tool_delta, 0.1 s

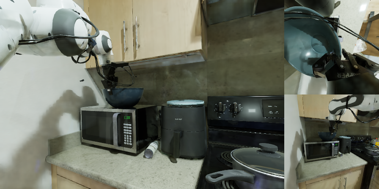R -180 -16 870, 10 97 20, -40 23 -89, 34. Camera 366, 0 0 100, 100 3 0

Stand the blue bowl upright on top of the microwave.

R500502491500500499540
